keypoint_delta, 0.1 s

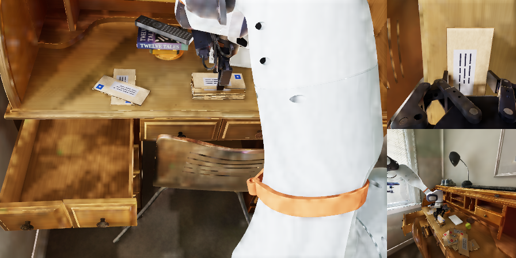R 153 664 762, 1 100 -1, -10 1 99, 69. Camera 713, 9 76 64, 99 -11 0

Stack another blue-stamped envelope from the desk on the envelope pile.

R502509501497501530503500471
